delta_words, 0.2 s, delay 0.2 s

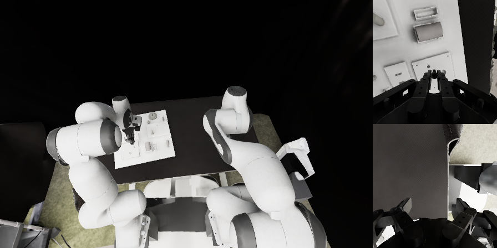R 185 885 511, 0 100 -2, 7 -2 -100, 85. L -346 1104 601, 2 97 -24, -1 -24 -97, 12. Camera 1194, 0 83 55, 100 1 0

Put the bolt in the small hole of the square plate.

L left 1 down 33 away 2 cw 1 tipright 1 close 12
